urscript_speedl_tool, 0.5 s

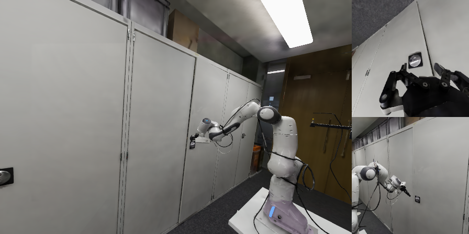R 240 349 1181, -8 75 65, -99 -1 -11, 88. Camera 867, 1 9 100, 100 -9 0

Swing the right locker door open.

speedl(in_tool([-0.001, 0.000, 0.000, 0.00, 0.00, 0.00]), a=5)
rq_move(0)
